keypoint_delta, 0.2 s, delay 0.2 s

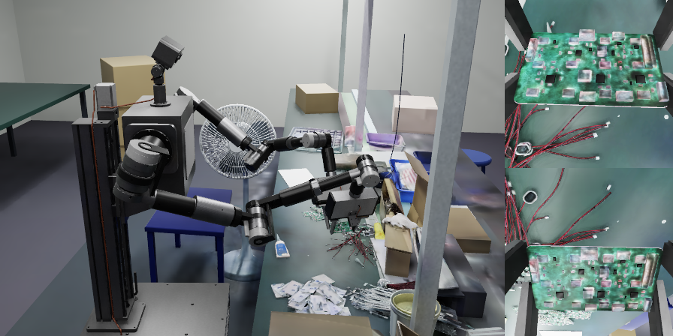R 301 763 1497, -10 93 36, -97 -1 -25, 72. L 292 761 1532, 13 87 -47, -97 1 -26, 72. Base. Camera 883, 0 34 94, 100 0 0

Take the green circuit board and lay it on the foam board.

R500500499510500504490500499 L500500500512500503488500497 B500500500
